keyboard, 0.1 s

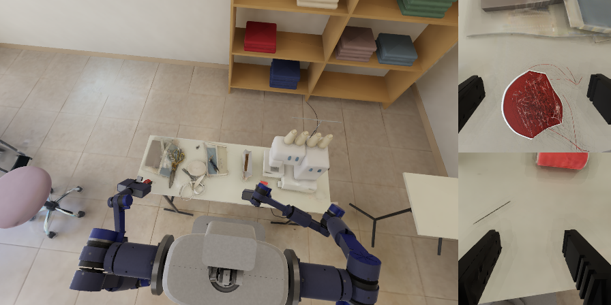R 188 1255 362, 18 90 41, 98 -10 -20, 40. L -470 1265 433, 19 76 62, 96 -1 -27, 68. Camera 1312, 2 90 44, 100 -2 0

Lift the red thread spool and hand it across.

R> d2 f1 w6 i2 x1 L> x1
